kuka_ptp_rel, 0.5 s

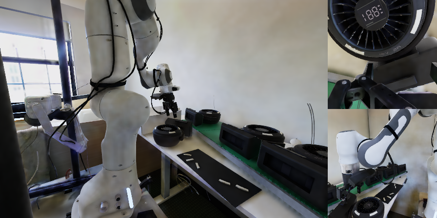R joints 18 -4 22 -138 -14 139 51, 405 300 154, 18 -8 -98, 0 100 -8, 85. Camera -75 -438 381, 48 85 -20, 87 -49 1

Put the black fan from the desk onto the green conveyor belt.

PTP_REL {A1 -1.35, A2 7.21, A3 -3.05, A4 9.15, A5 5.78, A6 -4.74, A7 32.92}
GRIP(85.2)
